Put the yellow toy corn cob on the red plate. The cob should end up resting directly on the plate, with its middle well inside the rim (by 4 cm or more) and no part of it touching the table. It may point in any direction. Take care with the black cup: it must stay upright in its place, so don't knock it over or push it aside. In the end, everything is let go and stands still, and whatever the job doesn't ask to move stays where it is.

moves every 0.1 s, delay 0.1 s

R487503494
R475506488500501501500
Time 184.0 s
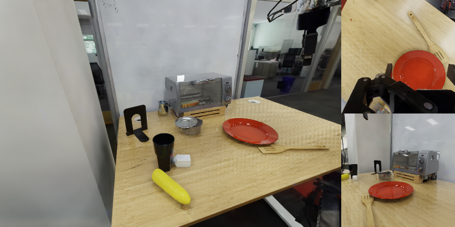C525 R626518389528596507443522421088e665448279

R462510482500501502500
R456512478499502503500
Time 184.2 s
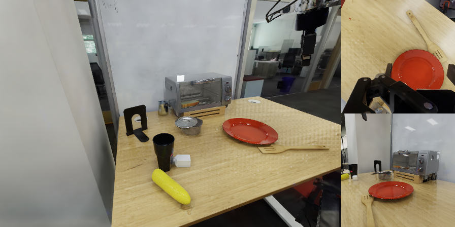C525 R623518387528596507444522420088e665448279

R454512477499502504500
R465510484500502503500
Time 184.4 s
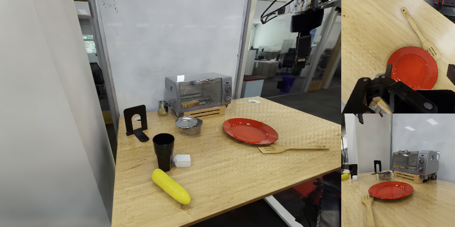C525 R616520384527596506443521420088e664448279

R466510485500502503500
R464510484500503504500
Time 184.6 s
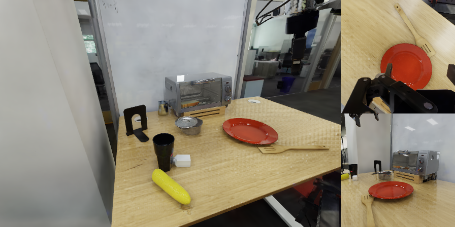C525 R611521381526596506443520420088e663448279

R458512481500503504500
R466510484500502503500
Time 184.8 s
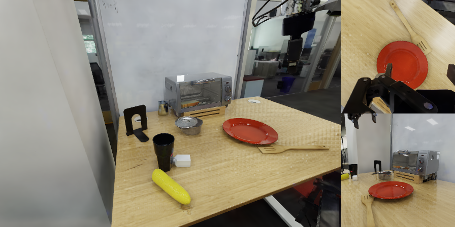C525 R606523379525597506442519421088e663447280

R464510484500502503500
R463511483500503503500
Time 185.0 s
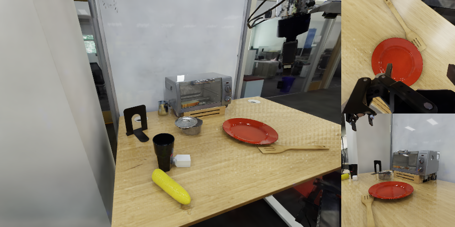C525 R601524376524597506442519421088e662447281

R458512481500503504500
R466510485500502503500
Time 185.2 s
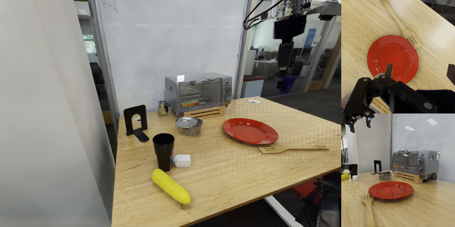C525 R594526373523597505441518421088e660447281

R465511484500502503500
R463511484499503503500
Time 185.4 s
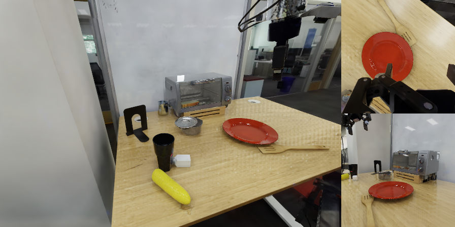C525 R590527371522597505441518421088e660447282

R457512481499503504500
R465509485499503503500
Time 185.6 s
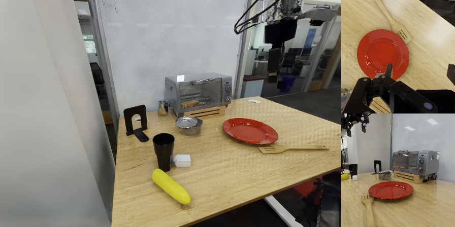C525 R585529368521598505441517421088e658447283

R463509485499503503500
R461509485499503503500
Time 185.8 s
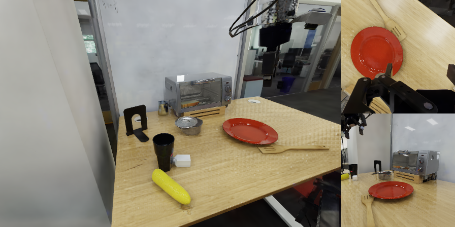C525 R579531365520598504440516422088e657446284

R455510483499503504500
R462507487500502503500
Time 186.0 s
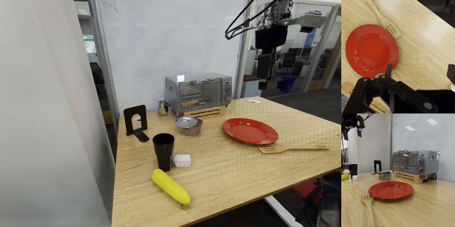C525 R574533362518598504439515422088e655446285

R461508486499502503500
R459509485499503503500
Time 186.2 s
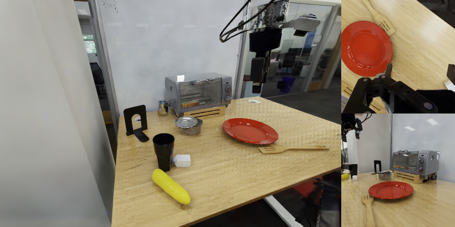C525 R570534360517598504439514422088e653446286

R455510483499503503500
R462508486499503502500
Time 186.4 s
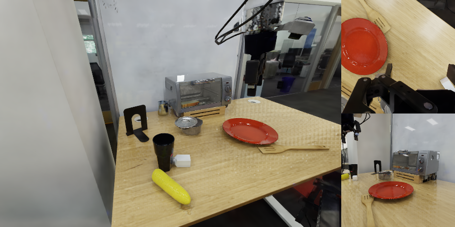C525 R565536358516599504439513422088e652446287

R461509486499503503500
R459510485499503503500
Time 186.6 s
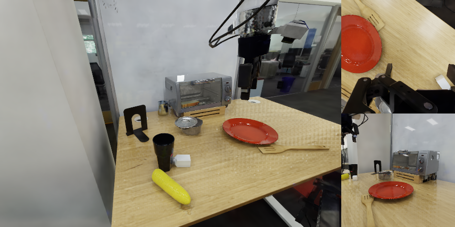C525 R560538355516599504438513422088e649446289

R455511483499503503500
R462509486498502503500
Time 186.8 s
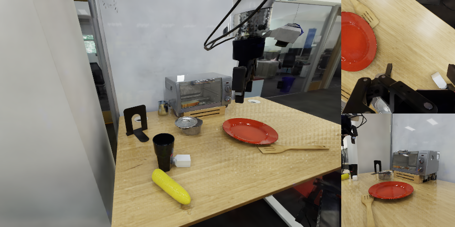C525 R554540352514599504438512423088e646446290

R461510485498502503500
R459511485498503503500
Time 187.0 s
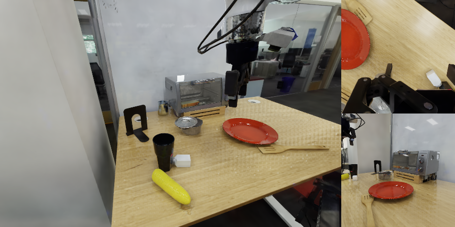C525 R550542350513599504438511423088e644447292

R455513482498503503500
R462510485499503502500
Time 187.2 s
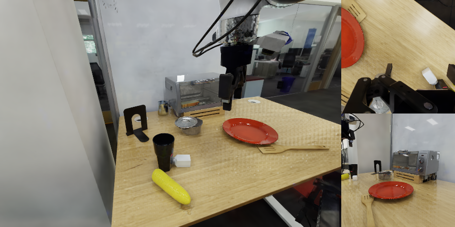C525 R545543348512599503437510423088e642447293

R460512485499503502500
R459513485499503503500
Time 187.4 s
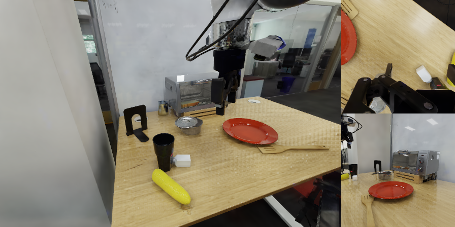C525 R540546345511599503437509423088e638448295

R455515483499503503500
R463512486498502503500
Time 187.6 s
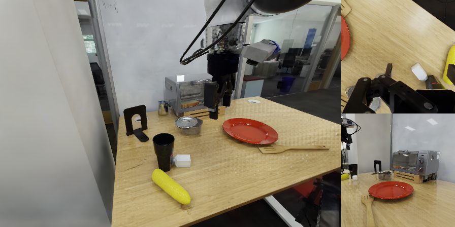C525 R535548343510599503436508424088e636448296

R462514486498502502500
R460515486499503502500
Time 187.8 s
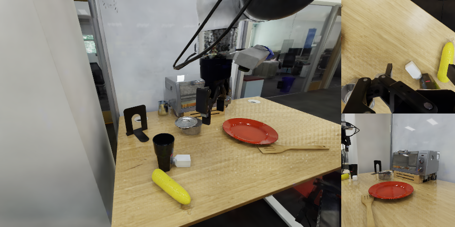C525 R530550340509600502436507424088e632449298

R456517484499503503500
R463514487499502502500
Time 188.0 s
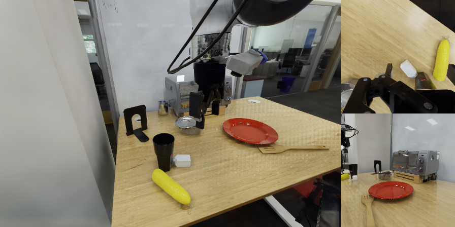C525 R525552338507600501435506424088e629450299

R463517488500502502500
R462519488500502502500
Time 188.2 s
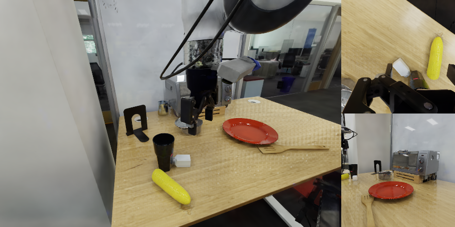C525 R519556335506600500435504424088e625452301

R458522487500502502500
R465518490
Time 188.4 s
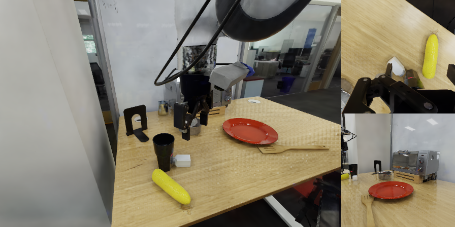C525 R514559332505600500435503424088e621453303

R466522491501502502500
R468524493501502502500
